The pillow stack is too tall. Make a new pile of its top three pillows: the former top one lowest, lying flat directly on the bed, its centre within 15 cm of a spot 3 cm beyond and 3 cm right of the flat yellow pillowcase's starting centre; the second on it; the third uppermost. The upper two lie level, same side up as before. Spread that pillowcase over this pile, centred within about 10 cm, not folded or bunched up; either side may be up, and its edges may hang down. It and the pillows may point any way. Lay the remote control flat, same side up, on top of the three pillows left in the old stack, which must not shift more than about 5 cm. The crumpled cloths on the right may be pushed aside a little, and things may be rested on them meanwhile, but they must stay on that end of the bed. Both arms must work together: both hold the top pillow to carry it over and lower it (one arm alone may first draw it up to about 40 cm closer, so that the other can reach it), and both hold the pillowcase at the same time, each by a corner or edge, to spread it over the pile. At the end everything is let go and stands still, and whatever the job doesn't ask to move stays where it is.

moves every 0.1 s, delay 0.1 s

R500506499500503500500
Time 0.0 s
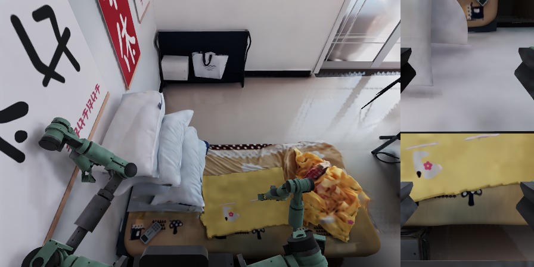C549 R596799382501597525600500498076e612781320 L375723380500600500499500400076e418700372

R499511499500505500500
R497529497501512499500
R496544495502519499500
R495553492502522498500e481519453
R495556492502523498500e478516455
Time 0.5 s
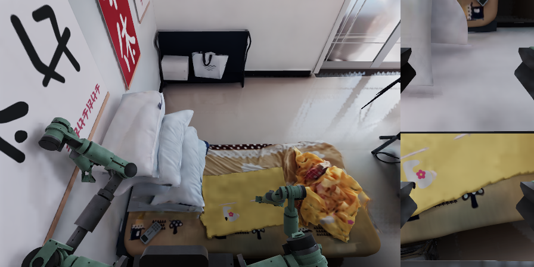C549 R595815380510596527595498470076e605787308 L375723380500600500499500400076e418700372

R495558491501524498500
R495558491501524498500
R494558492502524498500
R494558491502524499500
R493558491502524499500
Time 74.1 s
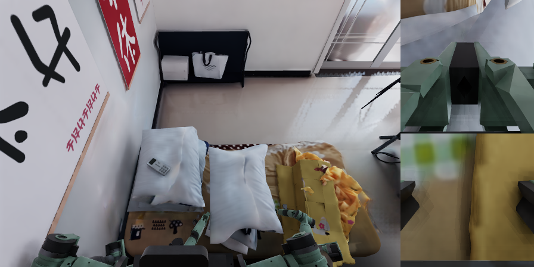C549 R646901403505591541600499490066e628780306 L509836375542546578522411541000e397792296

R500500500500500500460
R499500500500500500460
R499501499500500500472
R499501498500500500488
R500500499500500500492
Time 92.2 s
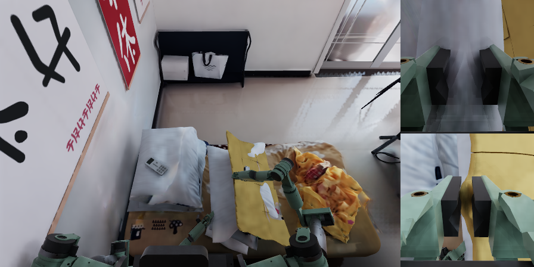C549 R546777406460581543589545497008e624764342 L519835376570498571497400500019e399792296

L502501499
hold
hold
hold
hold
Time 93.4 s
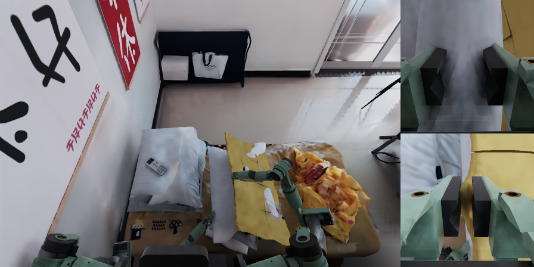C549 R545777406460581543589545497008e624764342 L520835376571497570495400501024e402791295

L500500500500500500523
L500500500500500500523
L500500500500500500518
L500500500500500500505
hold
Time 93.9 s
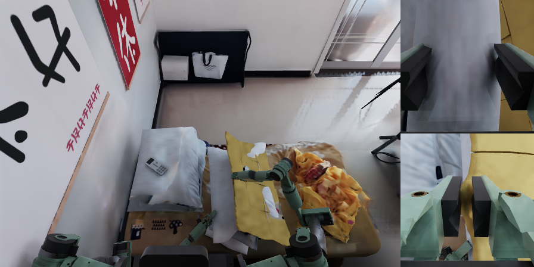C549 R545777406460581543589545497008e624764342 L520835376571497570495400501046e402791295

hold
hold
L500500500500500500525
L500500500500500500525
L500500500500500500519
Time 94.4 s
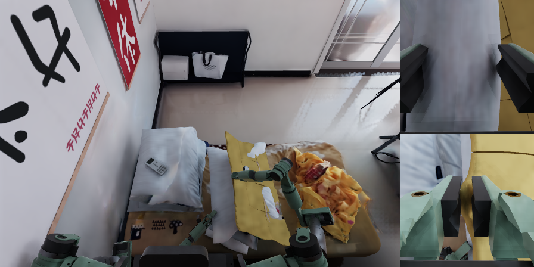C549 R545777406460581543589545497008e624764342 L520835376571497570495400501058e402791295

L500500500500500500506
hold
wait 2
L500500500500500500505
L500500500500500500505
hold
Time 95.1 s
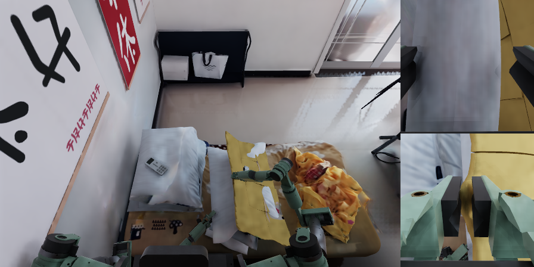C549 R545777406460581543589545497008e624764342 L520835376571497570495400501071e402791295

hold
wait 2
L499500499
hold
L493501494
L487501488e488504480
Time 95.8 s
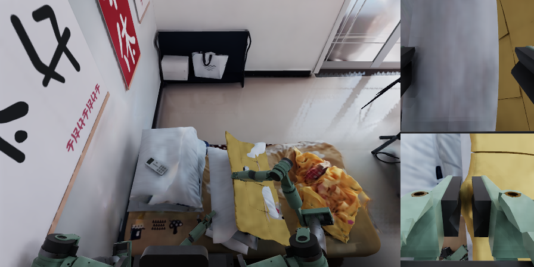C549 R545777406460581543589545497008e624764342 L520834376571496570494400500072e401791294

L480503481e481506472
L476503475
L477502479500498502500
L479500485500497503500
L487494497500493507500
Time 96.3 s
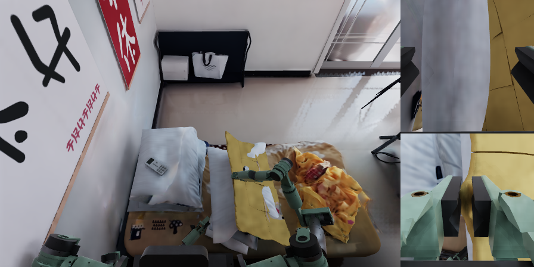C549 R545777406460581543589545497008e624764342 L510834366570496571496400499072e393793282

L493490507500490510500
L497487512500488510500
L497487514500487511500
L500485512500489510500
L500484510500490509500e522491486
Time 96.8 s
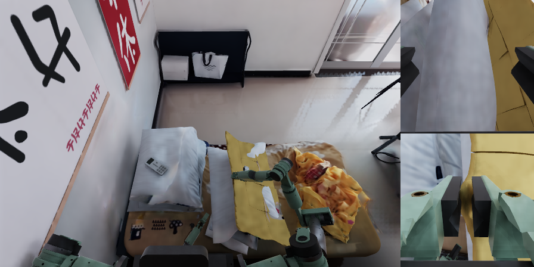C549 R545777406460581543589545497008e624764342 L507827372553508584518402498072e400789264

L505479503499494507500e506498497
L511475497497498504500
L513473493497501503500
L514471491497502502500
L514470491498502502496e496503506
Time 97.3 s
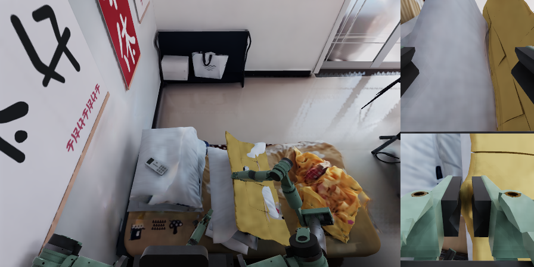C549 R545777406460581543589545497008e624764342 L512814371548516586530405501072e405787261

L514470491498502502500e497504511
L514470490497503503500
L515469489497503503500
L518466482496508503500e495507522
L520464475495513504500e489510535
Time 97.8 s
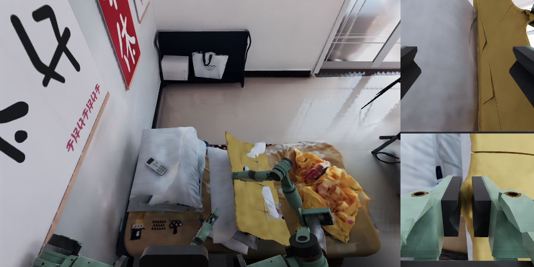C549 R545777406460581543589545497008e624764342 L520799365552522582536407502069e405788265

L521462470494517503500
L523461467494520503500
L522462468493519503500e504501563
L521463470494519504500e512495567
L514474481497513503500
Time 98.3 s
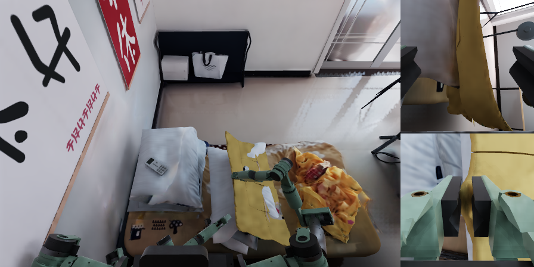C549 R545777406460581543589545497008e624764342 L532778347575536555545411498069e404791289

L507485489498507501500
L502495495e501497518
L501498499e499498513
hold
hold
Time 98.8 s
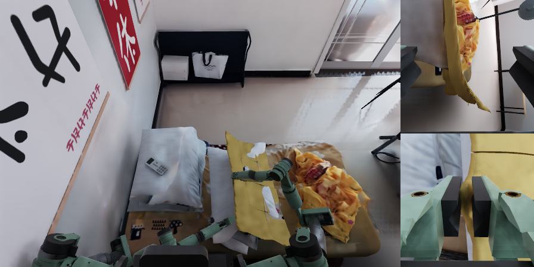C549 R545777406460581543589545497008e624764342 L534774345578538550545411497069e406789301

hold
L502501502500499499500
L505504503
L514510509498498497500e503497512
L522514513497497496500e506495516
L525513516499498497500
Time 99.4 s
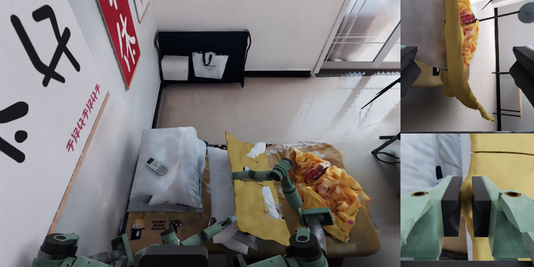C549 R545777406460581543589545497008e624764342 L539779349577537552542409502069e408788304

L525512516
L523510514e512490522
L521508513e512489527
L514504511
L507502506
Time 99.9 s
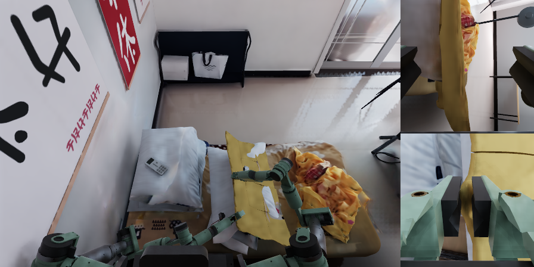C549 R545777406460581543589545497008e624764342 L550784356577536553542409502069e413784312

L503501501499499499460
L501500500499499500460e500497508
L501499500500500500460e500497511
L500499501501501500460
L499500501500500500478
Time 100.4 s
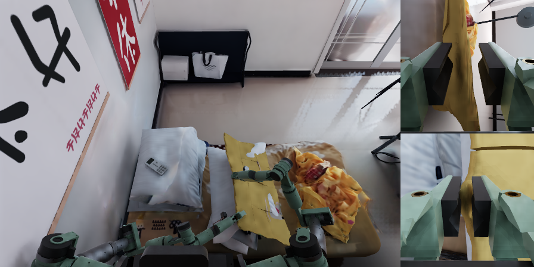C549 R545777406461581543589545497008e624764342 L551784356577536552540409503015e414783314

L500500500500500500492
L500500500500500500492
L500500500500500500492
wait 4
R497504500500499498492 L498503501501497499492
R494508501500499497492 L495506501502495497492
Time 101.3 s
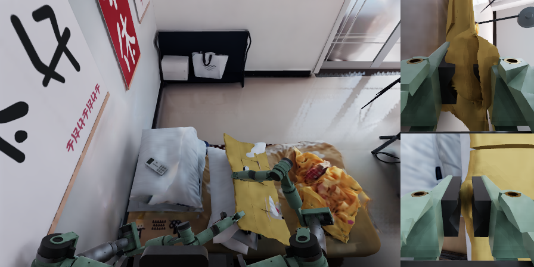C549 R545777407461581543590544497008e622764343 L551784356577535554540408502008e412784312

R484518502500498493492 L488517502502493494492
R476528503500498490492 L482526504502492491492e476515475
R470532504500497488493 L478532504502492489492e473515469
R470534504500497487493 L478531504502492488492
R471531504500497489493 L478532504502492490492
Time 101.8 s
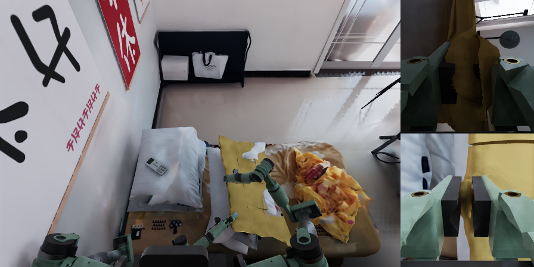C549 R533792408475588541596527501008e610765348 L542796359573519566521402505008e405790298

R475530504500498490493 L480531503502493491492
R478530504500499490493 L482528503502493492492
R479528504500499490493 L483525503502494493492e498501490
R480527504501499491493e467505501 L485523503502494493492e501500502
R481525504501499492493e469506498 L486522503502494493492
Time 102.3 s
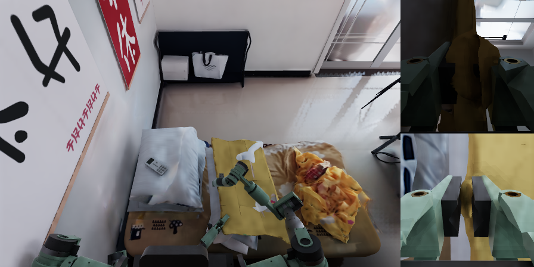C549 R521808409491591540600509504008e595767352 L532811361566507575503400506008e402792284

R487516502500499494493 L490515503502494496492
R492508501 L495505502502494498492
R497503501 L499502500500496499492e510497487
Le504499489
hold
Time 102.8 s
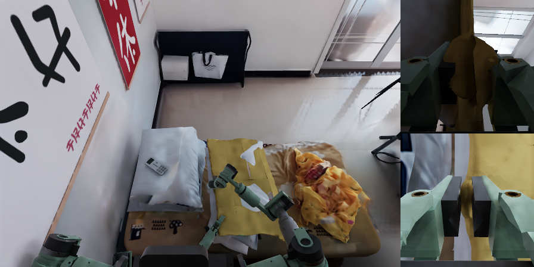C549 R518813410495592540600503505008e587768351 L529815362560502580498400504009e405791284

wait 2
R500500500500500500504
L500499500
R500500501500500500514 L500497500500500500514
R500500500500500500506 L500496500500500500509
R500500500500500499515 L499495500500500500523e499500489
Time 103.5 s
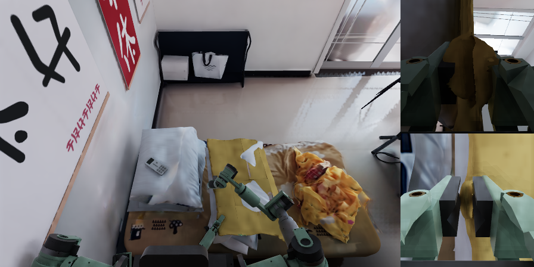C549 R518813410495591540600503504016e587768352 L529814362560502580498400504015e405791282

R500500500500500499509 L498495500500500500517e498500487
R500494501500500500517 L488496502500499500517
R501488501500500500511 L479496505500497500509
R503474503500500500508e493494506 L468498507500496500505
R504462504e490490510 L463497508500495500500
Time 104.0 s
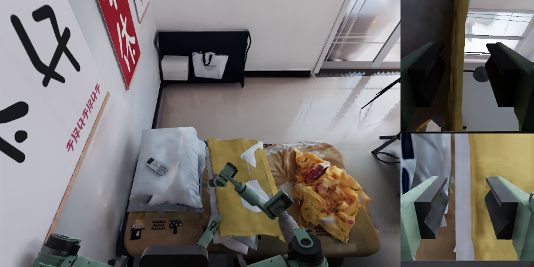C549 R519807411496591540600503504032e586765354 L522812363558502582498400504035e400792277

R504459505 L463499509500495500500
R504460504 L465498508499495500500
R502472503 L476499505500497500500
R501484503e491497502 L487500502
R501494501e492502498 L494500501
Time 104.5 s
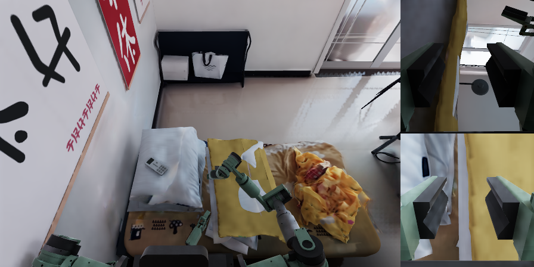C549 R521790414496591541600503504032e582760359 L507811367552502586498400504035e391793274

L498500501
hold
hold
hold
hold
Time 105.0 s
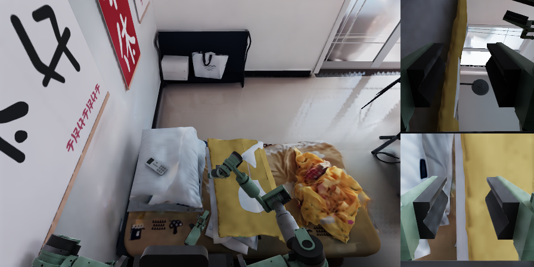C549 R521790414495591541600504503032e581760359 L506811367552502586498400504035e390793274

hold
hold
hold
hold
hold
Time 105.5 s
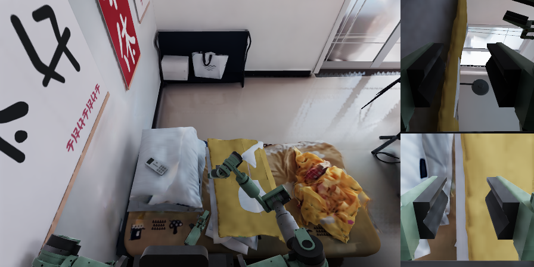C549 R521790414496591541600504503032e581760359 L506811367552502586498400504035e390793274

hold
hold
hold
hold
hold
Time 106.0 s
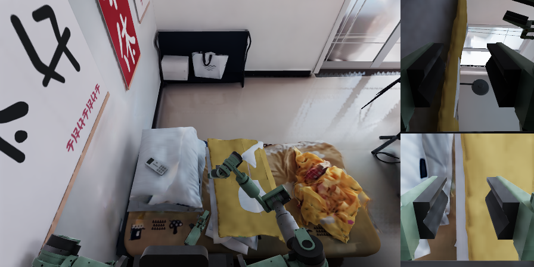C549 R521790414496591541600503503032e581760359 L506811367552502586498400504035e390793274

done
